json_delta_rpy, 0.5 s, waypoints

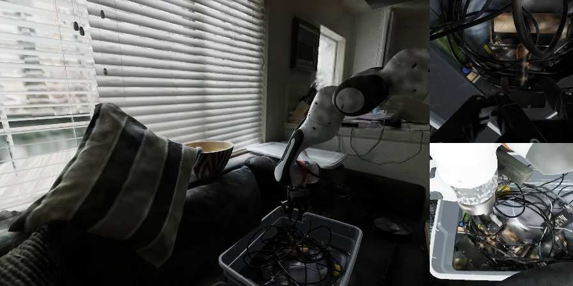R 559 -232 -170, -2 0 -100, 68 73 -1, 44. Camera 221 693 415, 66 -72 -21, -74 -67 -3

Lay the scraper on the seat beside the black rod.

{"arm": {"position": {"x": 13.2, "y": -8.5, "z": -19.6}, "rotation": {"roll": -0.2, "pitch": -1.1, "yaw": -2.0}, "grip": 0.51}}
